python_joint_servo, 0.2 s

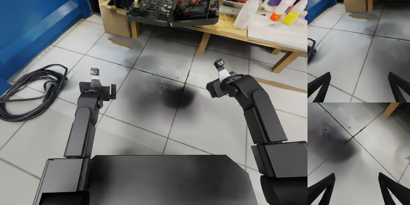R joints -12 19 6 -89 -9 19 57, 600 -254 -21, 64 8 -77, 38 -90 22, 72. L joints 6 -8 0 86 -1 -1 -34, 607 268 -38, 84 9 -53, 1 -99 -15, 99. Torso joints 320. Base. Camera 220 26 478, 50 0 -87, 0 -100 0
right.servo_j([-0.210, 0.325, 0.105, -1.554, -0.160, 0.334, 0.998])
right.gripper.move(0.072)
left.servo_j([0.097, -0.136, 0.007, 1.505, -0.011, -0.012, -0.596])
left.gripper.move(0.099)
torso.move(0.320)
base.move(0.000, 0.000, 0.000)

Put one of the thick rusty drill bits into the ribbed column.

right.servo_j([-0.284, 0.356, 0.139, -1.564, -0.242, 0.430, 1.142])
right.gripper.move(0.060)
